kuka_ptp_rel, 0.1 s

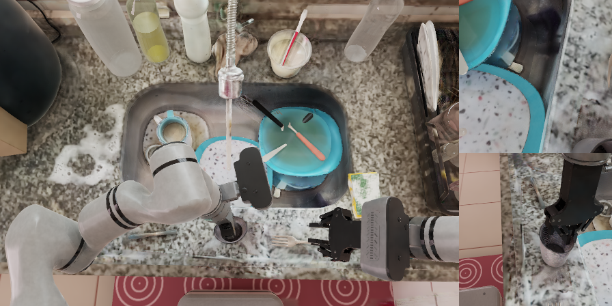R joints 27 61 -88 -112 -73 -87 142, 266 -154 280, 8 55 -83, 99 -11 2, 23. L joints -72 -104 103 82 112 107 -172, 299 6 200, -5 -19 -98, -97 -22 9, 6. Camera 223 3 909, 29 1 -96, 1 -100 0

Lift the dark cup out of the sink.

R: PTP_REL {A1 3.15, A2 1.29, A3 -2.77, A4 -1.03, A5 -2.42, A6 0.67, A7 2.82}
R: GRIP(23.8)
L: PTP_REL {A1 -1.71, A2 0.97, A3 -1.57, A4 -0.10, A5 -1.46, A6 1.89, A7 -0.90}
L: GRIP(21.6)
